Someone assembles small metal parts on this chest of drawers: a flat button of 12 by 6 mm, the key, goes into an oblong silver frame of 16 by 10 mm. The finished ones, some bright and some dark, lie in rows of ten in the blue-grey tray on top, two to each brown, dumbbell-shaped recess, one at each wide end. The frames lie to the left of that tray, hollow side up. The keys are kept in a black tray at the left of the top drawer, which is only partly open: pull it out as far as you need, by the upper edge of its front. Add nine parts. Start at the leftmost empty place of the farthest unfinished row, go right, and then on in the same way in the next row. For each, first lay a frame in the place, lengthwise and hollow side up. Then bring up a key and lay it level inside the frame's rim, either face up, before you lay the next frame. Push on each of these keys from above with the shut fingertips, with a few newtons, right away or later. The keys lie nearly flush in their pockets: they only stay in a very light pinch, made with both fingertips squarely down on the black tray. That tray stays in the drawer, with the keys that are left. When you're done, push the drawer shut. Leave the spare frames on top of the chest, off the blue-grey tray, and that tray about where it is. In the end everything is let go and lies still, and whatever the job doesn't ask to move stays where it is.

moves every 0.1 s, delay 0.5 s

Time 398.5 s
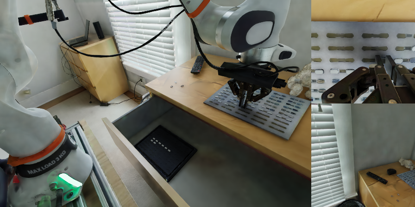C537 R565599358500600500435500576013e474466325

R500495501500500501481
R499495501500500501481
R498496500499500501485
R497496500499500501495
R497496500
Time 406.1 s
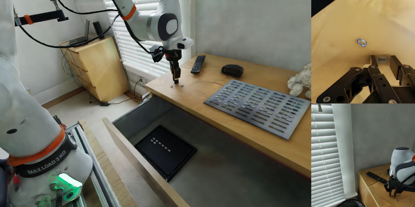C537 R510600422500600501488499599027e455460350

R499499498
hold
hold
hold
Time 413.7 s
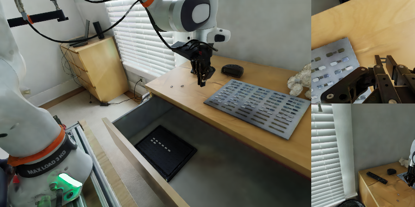C537 R535590389500600497465503594014e457455336

R533505481503492501490
R534505480503491501490
R538504476503490501490
R532504481503492501490
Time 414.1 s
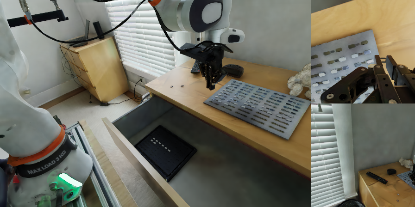C537 R543590378500600497457503590014e460456333

R534504480503492501490
R535505479504491501490
R536505478504491501490
R532505482504492500490
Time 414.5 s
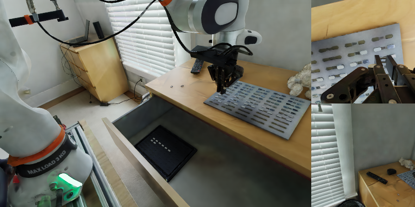C537 R551590370500600497451503587014e463457330

R529507486504493500490
R525509491503493500490
R522510493503493501490
R520510495503493501490
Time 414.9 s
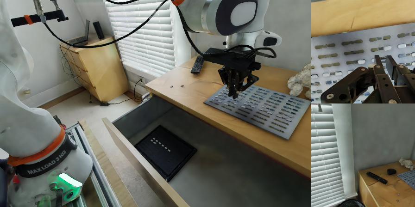C537 R559590361500600497445503584014e466459328

R519509495503494500490
R517507497503496500490
R515508500503496500490
R513510502503496500490
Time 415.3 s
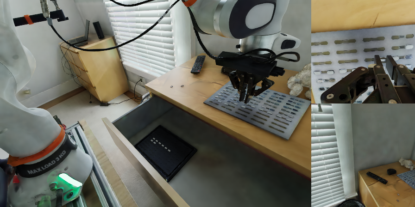C537 R564592355500600497441502581014e469461326

R511512503503496500490
R511513502503496500490
R512511502503496499490
R512508502503497499490
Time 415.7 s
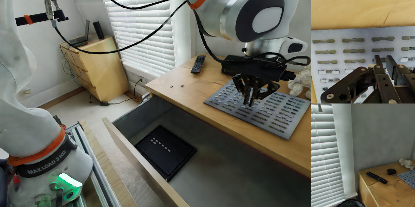C537 R566593353499600497439502579014e472463325

R513506503503497498490
R513504503503497498490
R513503503503498498490
R513503503503498498490
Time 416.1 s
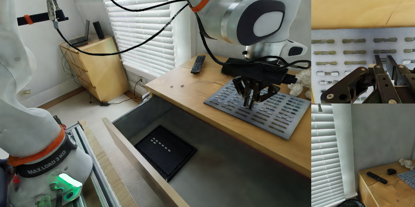C537 R566596353498600497437501578014e473464325

R511504503503498498490
R508504504503499499490
R504503504
R501501504
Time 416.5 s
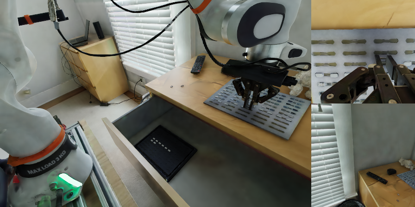C537 R566596353498600497436501577014e473465325

R500499503
R499498502
R499498501
R498499500
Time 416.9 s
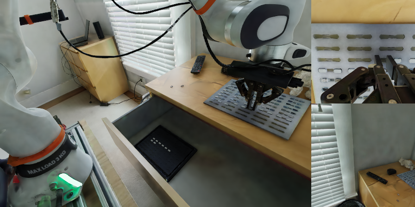C537 R569597353499600499435500576014e475466325

R498499499
R498499499
R498499499
R498499499
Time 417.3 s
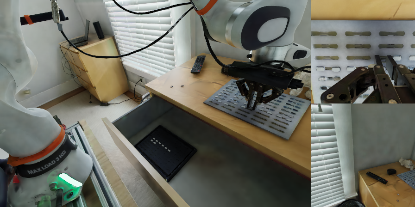C537 R570598354499600500435500576014e475467324

R498499499
R498499499
R498499499
R498499499
R498499499
R498499499
R498499499
R498499499
R498501499
R498503499
R498505499
R499506499
R500505499
R501504499
R502504499
R502504499
R502503500
R502503500
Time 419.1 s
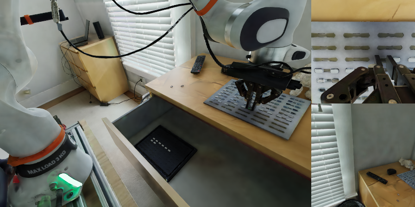C537 R569598354499600500435499576014e475467324

R502503501
R502503501
R501502501
R501501500
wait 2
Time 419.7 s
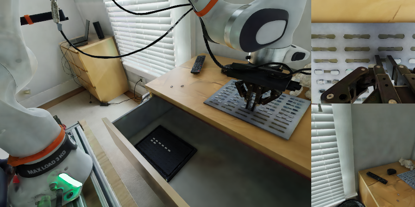C537 R569599353499600500435499576014e475467324

hold
R502500501
R502500501
R502500501
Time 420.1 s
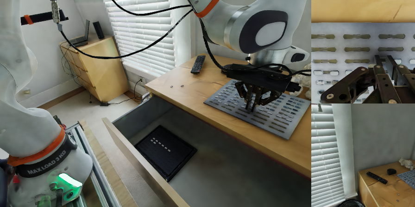C537 R569599353499600500435499576014e475467325

R502500501
R502500501
R502500501
R502501501
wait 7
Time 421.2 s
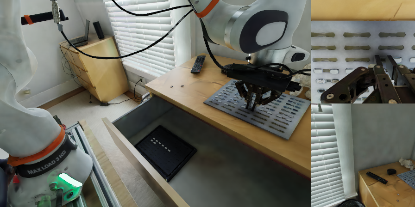C537 R569599354499600500435499576014e476468325

R499499499
R498499499
R498499499
R498499499
R498499499
R498499499
R498499499
R498499499
R498499499
R498499499
R498499499
R498499499
R498499499
R498499499
R498499499
R498499499
R498499499
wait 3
R499499500500500500514
R500499500500500500509
R500500500500500500509
hold
R500494500
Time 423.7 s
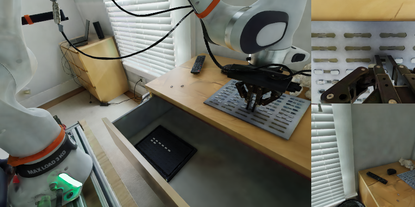C537 R569600354499600500435500576014e476468325

R500488500
R500476500
R500467500
R500467501
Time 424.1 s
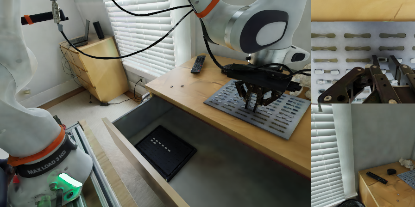C537 R569599353499600500435500576023e475467325

R499470502
R499482503
R498493503
R498500504
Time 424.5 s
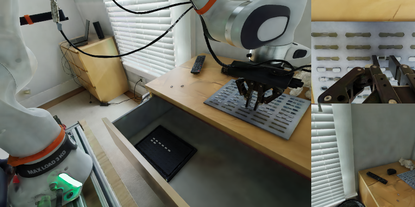C537 R569595353499600499435500576023e474466324

R498503504
R499503505
R500502505
R501501505
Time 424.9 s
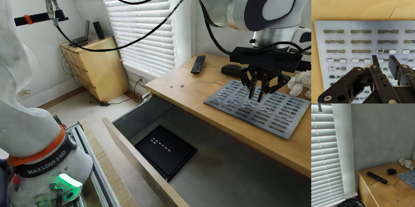C537 R569586352500600498435501576023e471462324

R501501504
R502501503
R502501501
R502501500
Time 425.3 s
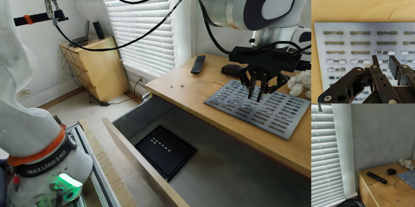C537 R569587352499600498435501576023e470462324

R502501500
R502501501
R502502501
R502502501
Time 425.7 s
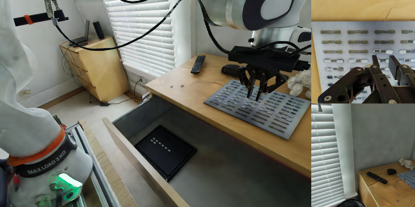C537 R568587353499600499436500577023e470462324

R502502501
R502501501
R503501501
R503501501
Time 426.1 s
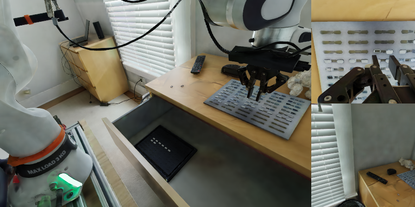C537 R569587353499600500436500577023e470462324

R503500501
R503500501
R503500501
R502500500
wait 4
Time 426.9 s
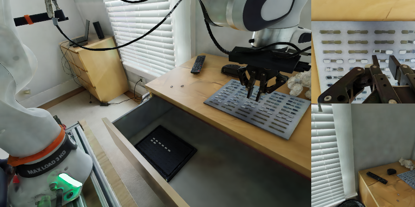C537 R569587353499600500435499576023e471462324

R494500500500500500495
R488500500500500500495
R474500501
R460500501
R448499501
R440495499
R438492498499500499500
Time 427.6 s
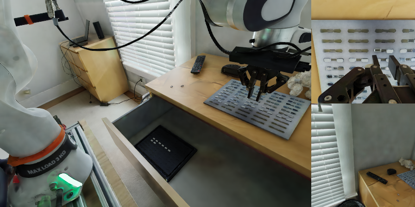C537 R569587354499600500435499576018e470462324

R435491497
R434491497
R433491497
R448491497499502498500
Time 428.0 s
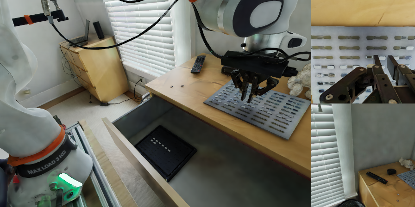C537 R561590355499600501434498575018e467459324

R448492497499502498500
R446493497499502498500
R441494497
R452493497
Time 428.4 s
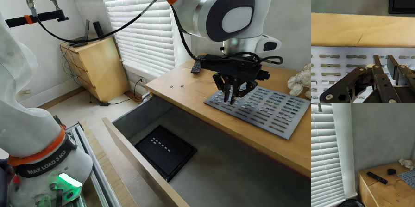C537 R546590356499600501433498574018e459453323

R450493497
R448493497
R442494497
R453494497
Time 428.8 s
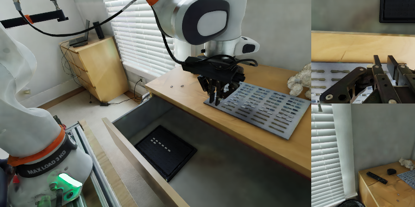C537 R534590357499600501433499574018e452449323

R452498497
R451503497
R446508497
R456505497
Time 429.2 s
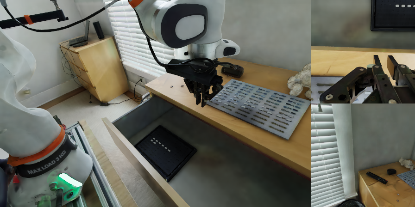C537 R523590357499600501433499574018e445445323

R459512497499501498500
R462518497
R460527497
R464536498
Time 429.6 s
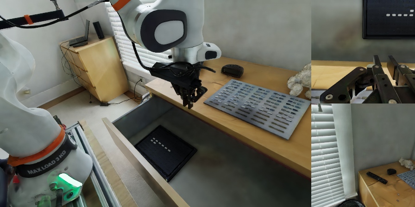C537 R512592358499600501433499574018e439443323

R469543499
R475548500
R482537499
R486540499
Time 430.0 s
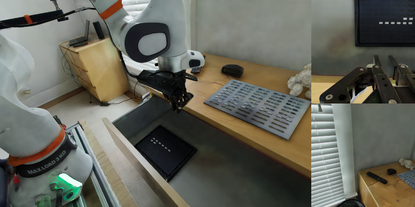C537 R502597358500600501432499574018e439443324

R489541500
R491546502499500500500
R492537503
R493540503
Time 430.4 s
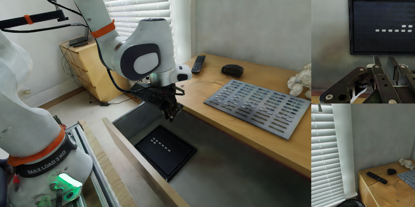C537 R495608359501600501432501574018e446447327

R494543503
R494548502
R494538501
R495541501
